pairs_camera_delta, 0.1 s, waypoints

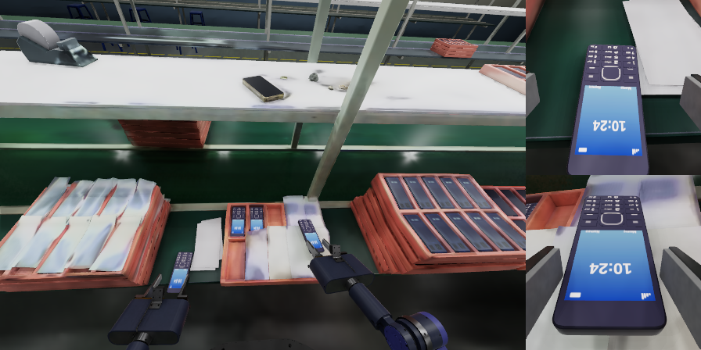R 187 237 673, -29 -31 91, 95 3 31, 56. L -282 329 614, -3 -31 95, 100 3 4, 80. Camera 754, 5 -67 -74

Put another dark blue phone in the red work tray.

R: position x=-13 y=-28 z=+2 rotation rx=-0.6 ry=+1.6 rz=+2.6 grip=-5 | L: position x=+0 y=+0 z=+0 rotation rx=-0.2 ry=-0.2 rz=+0.1 grip=+1
